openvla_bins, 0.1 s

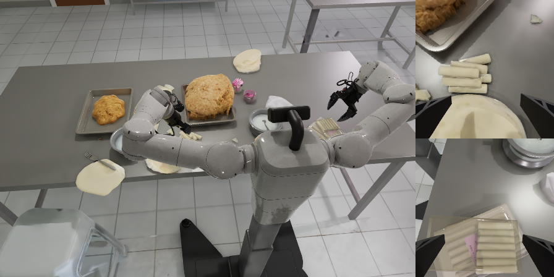R 642 -123 1389, -43 68 59, -25 -72 65, 89. L -122 -46 1376, 38 44 81, 70 44 -56, 90. Camera 1125, 0 -67 -75

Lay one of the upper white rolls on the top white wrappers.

128 128 128 128 128 128 255 128 127 139 125 123 135 255
